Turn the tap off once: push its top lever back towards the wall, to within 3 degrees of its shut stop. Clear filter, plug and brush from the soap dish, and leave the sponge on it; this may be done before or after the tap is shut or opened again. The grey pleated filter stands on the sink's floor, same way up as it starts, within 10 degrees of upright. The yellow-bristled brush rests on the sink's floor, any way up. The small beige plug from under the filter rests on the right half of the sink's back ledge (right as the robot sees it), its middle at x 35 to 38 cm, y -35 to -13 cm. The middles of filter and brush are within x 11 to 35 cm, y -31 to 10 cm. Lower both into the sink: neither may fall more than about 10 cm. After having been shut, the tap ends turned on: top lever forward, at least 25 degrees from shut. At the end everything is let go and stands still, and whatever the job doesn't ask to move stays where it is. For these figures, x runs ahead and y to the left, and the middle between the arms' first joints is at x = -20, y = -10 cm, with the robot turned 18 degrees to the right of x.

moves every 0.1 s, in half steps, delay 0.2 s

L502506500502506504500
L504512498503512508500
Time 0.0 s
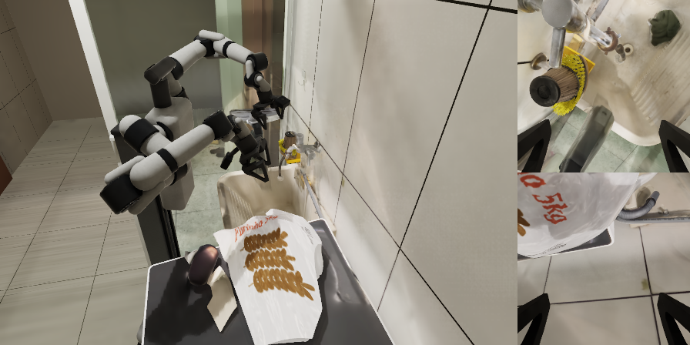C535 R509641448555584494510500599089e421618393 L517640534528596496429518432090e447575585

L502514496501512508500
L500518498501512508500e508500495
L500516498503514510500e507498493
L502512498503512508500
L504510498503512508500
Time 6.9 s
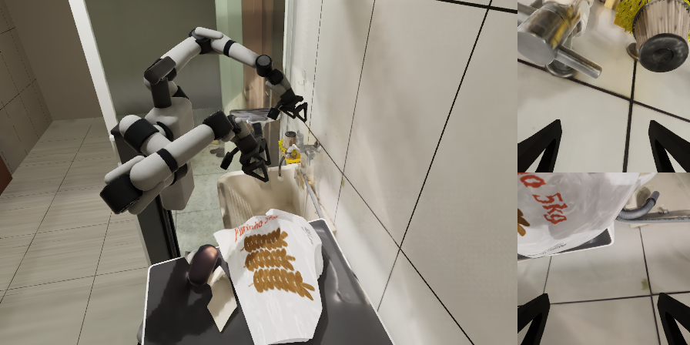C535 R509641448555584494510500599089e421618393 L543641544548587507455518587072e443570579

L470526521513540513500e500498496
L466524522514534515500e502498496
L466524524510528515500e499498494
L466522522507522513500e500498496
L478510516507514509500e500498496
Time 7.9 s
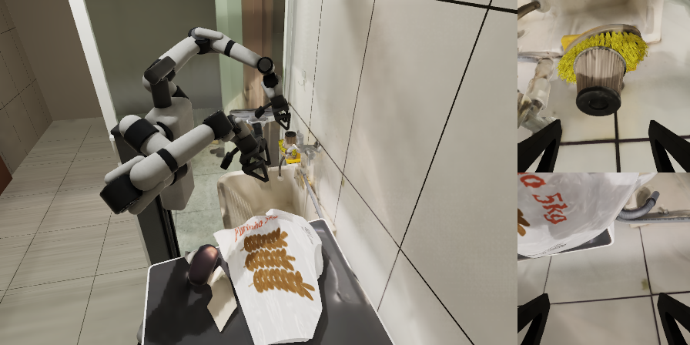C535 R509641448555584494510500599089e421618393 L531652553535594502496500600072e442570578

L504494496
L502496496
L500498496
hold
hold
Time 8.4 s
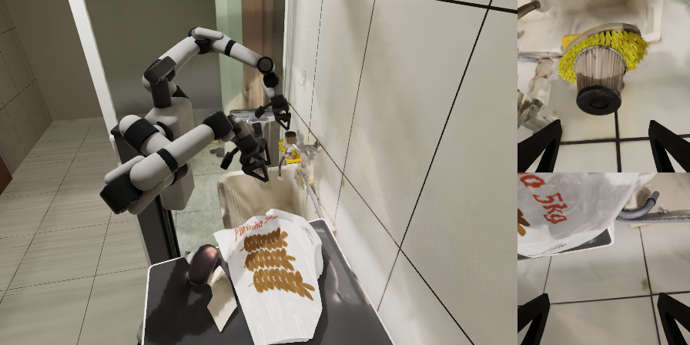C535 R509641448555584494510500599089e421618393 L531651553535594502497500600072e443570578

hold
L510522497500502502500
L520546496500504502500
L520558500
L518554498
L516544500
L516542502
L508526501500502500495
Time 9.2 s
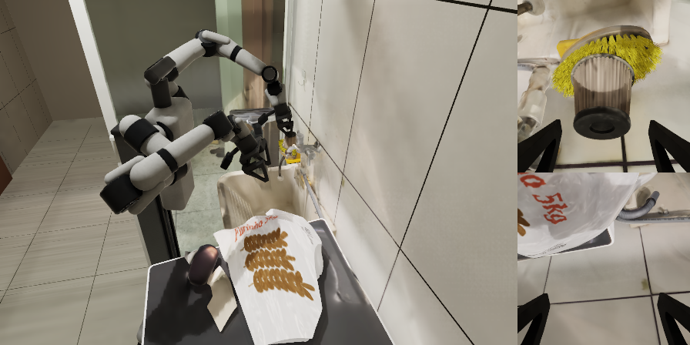C535 R509641448555584494510500599089e421618393 L535661552534594501499499600072e449572577

L504512504502500500495
L502502502502500500492
L502500502500500498492
L502500504500498498492
L502500504500498498492
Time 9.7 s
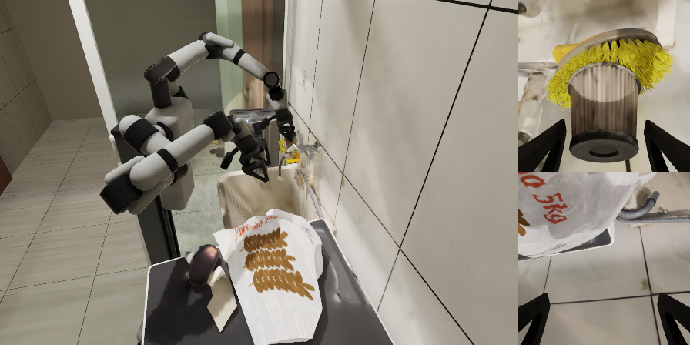C535 R509641448555584494510500599089e421618393 L536665552533594501500499600062e452574576

L500500502500500500492
L500500502500500500492
L500502502500500500495
L500502502500500500495
L500484502502500500506
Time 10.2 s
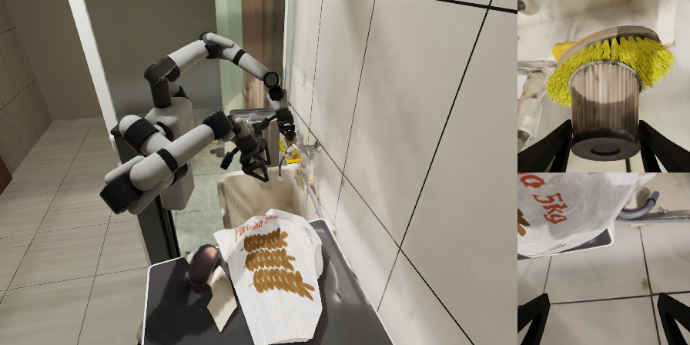C535 R509641448555584494510500599089e421618393 L536665552534594501500499600054e452574576

L500468502
L502446500
L506430499
L506450499
L504480500
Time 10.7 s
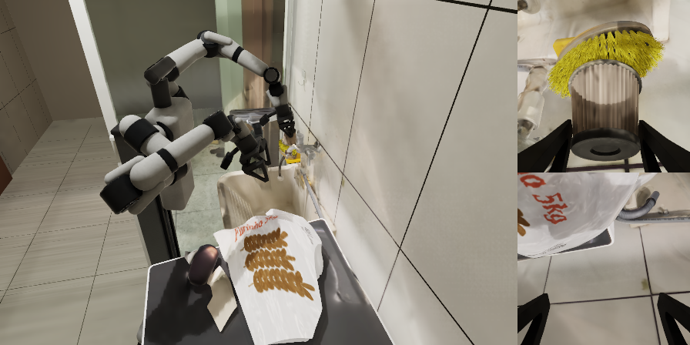C535 R509641448555584494510500599089e421618393 L536659552533594502500498600054e451573576

hold
L496502498
L496502498
hold
hold
hold
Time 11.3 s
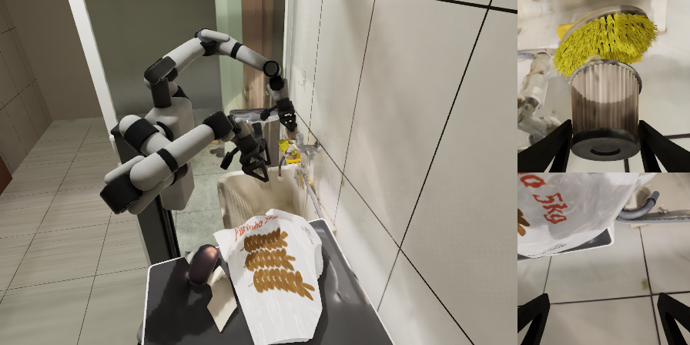C535 R509641448555584494510500599089e421618393 L537654553535594502500498600054e449571576

L472504487499494506500
L445504476497488510500
L432502467497486512500
L439500472499486508500
L439506472499486508500
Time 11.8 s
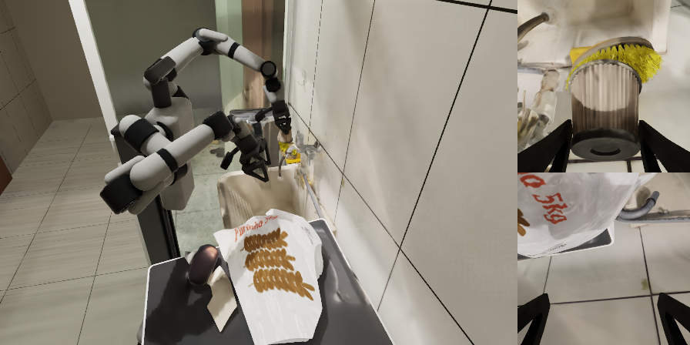C535 R509641448555584494510500599089e421618393 L529656549528596502495500600054e446570576

L437510472499486510500
L449528477501488508500
L460546482500492504500e496514519
L460558484500492504500e502520524
L473566491
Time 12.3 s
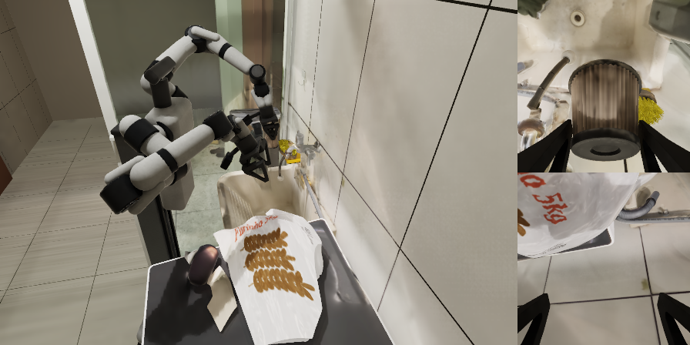C535 R509641448555584494510500599089e421618393 L514660542520598504483499599054e440569577

L491568495
L494574497
L489580493500502498500e539530512
L491578491e540536514
L493578493
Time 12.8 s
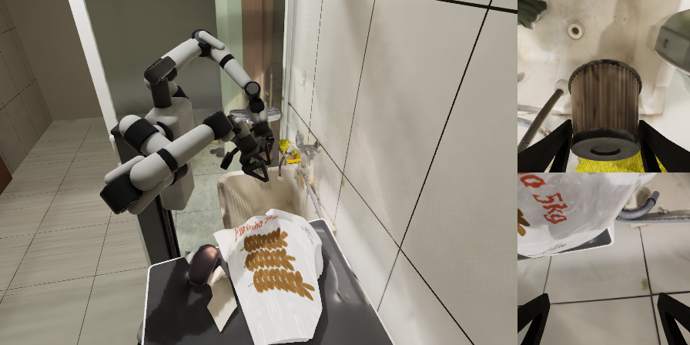C535 R509641448555584494510500599089e421618393 L509677541519598505479499598054e445574580

L499572492500502496500
L497574490
L493578495e543548508
L495578494500502498500e541556512
L498576496
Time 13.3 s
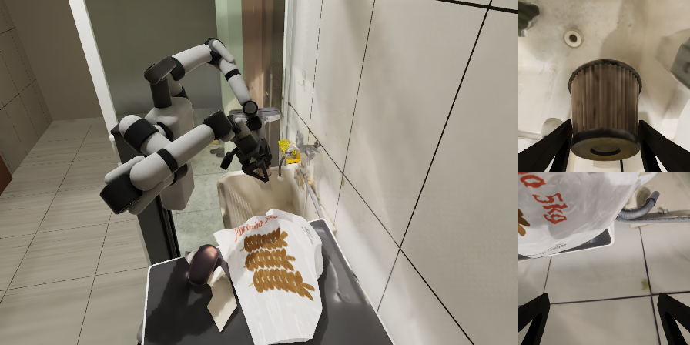C535 R509641448555584494510500599089e421618393 L508696539521598505479499598054e455582581

L498576498502500496500
L503576492
L499578492
L504578496500504498500e532566501
L514574495499504494500e528570501
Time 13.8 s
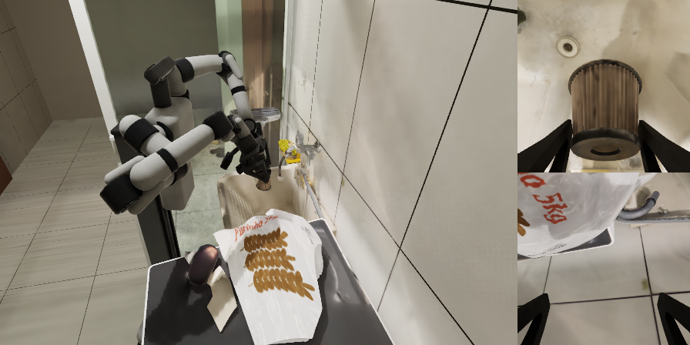C535 R509641448555584494510500599089e421618393 L508714539523597506478499598054e466595582

L518574496
L524572500502502496500
L537564490499502492500
L541562488497504492500
L544562493497504492500
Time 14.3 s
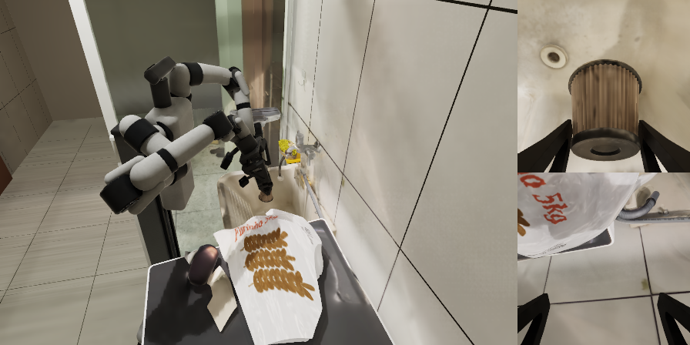C535 R509641448555584494510500599089e421618393 L511733542525596508478498598054e473611580

L548556495499504494500
L549554491499504494500
L553550490497504492500
L552552493497504494500
L546552493500504496500
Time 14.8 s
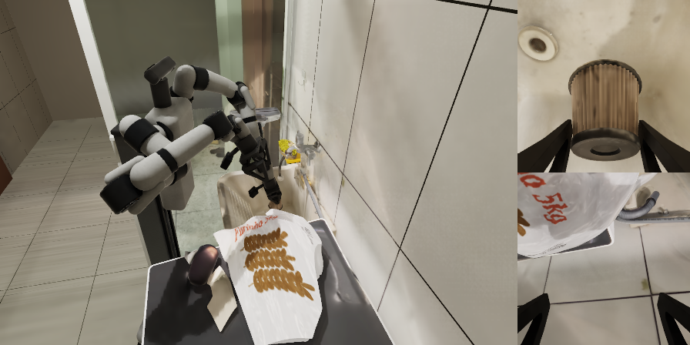C535 R509641448555584494510500599089e421618393 L524747543531595508478498598054e478624574

L543546489499504494500
L530532483498504496500
L516530484
L513528487
L511528489
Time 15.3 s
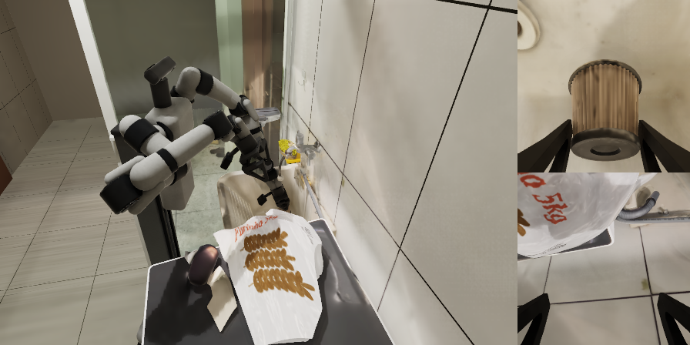C535 R509641448555584494510500599089e421618393 L533758545533594509478498598054e481636567

L507524485
L509518485498504496500
L509514485
L507514487
L507512487
